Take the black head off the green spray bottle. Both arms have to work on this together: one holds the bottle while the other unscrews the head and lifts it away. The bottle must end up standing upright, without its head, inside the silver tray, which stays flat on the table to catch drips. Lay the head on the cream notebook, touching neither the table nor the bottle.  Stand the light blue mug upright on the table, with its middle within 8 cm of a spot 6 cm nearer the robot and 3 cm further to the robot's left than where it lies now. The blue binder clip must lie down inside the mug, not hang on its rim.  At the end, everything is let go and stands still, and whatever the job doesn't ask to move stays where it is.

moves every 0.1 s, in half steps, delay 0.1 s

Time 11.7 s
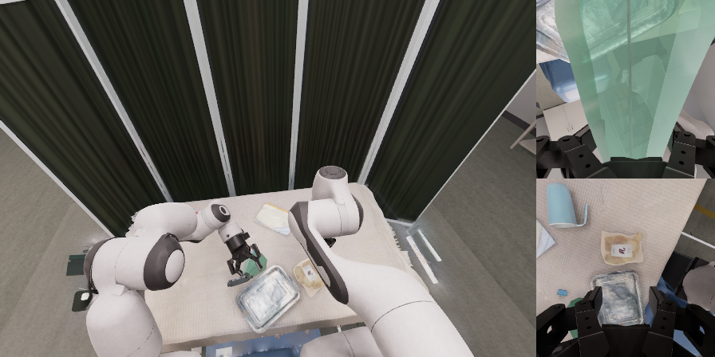C547 R533690348499600495548496412053e551614233 L476729333552530420584464541062e417625304

L531486478463494505490
L531490478465496506490
L529490477465498506490
L529492477463498505490
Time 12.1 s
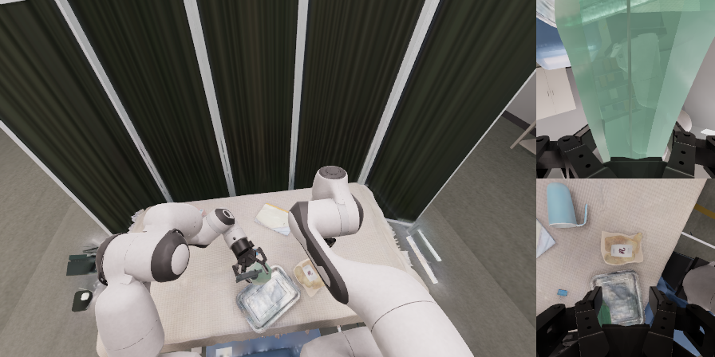C547 R533690348499600495548496412053e551614233 L483727328554511417583480552062e418630310

L531492478463498505490
L527500479467500506490
L524506483471502504490
L515518490481502504490
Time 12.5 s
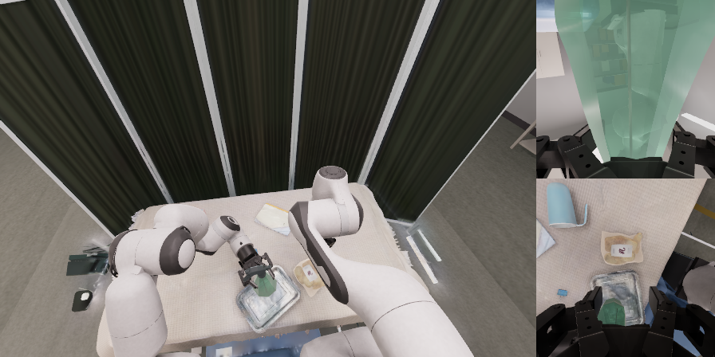C547 R533690348499600495548496412053e551614233 L488726323555492417583496555062e419636316

L509528495488502502490
L502522498494502503490
L500518500
L498516500
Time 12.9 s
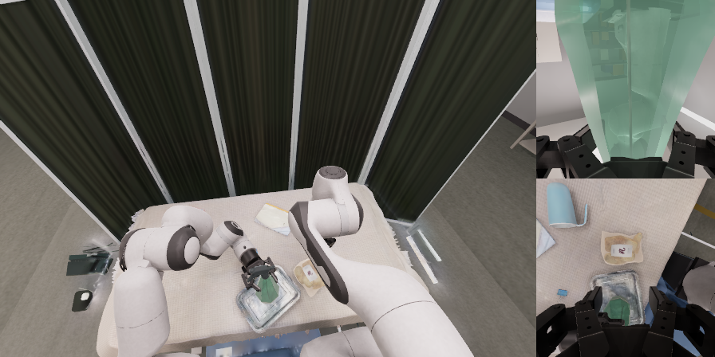C547 R533690348499600495548496412053e551614233 L490731322555488417583500555062e419642320

L498516500
L498516498
L498514498
L498514498
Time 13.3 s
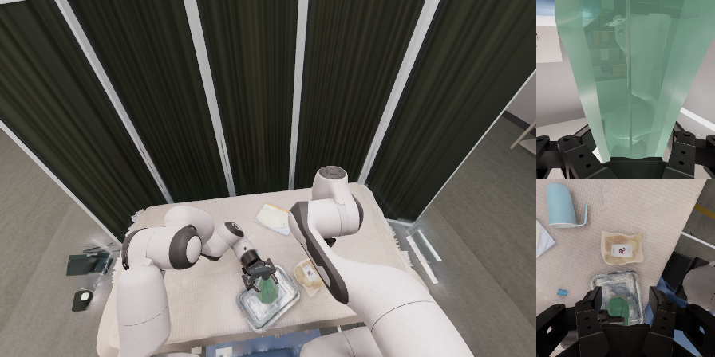C547 R533690348499600495548496412053e551614233 L490734323555488417583500555062e419644322

L498514500
L498510500
L498506500
L498504498
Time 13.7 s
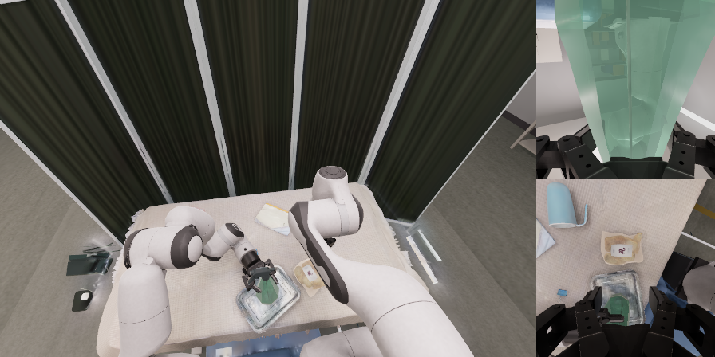C547 R533690348499600495548496412053e551614233 L490735323555487417583500555062e420645322

L498504498
L498504498
L498502498
hold
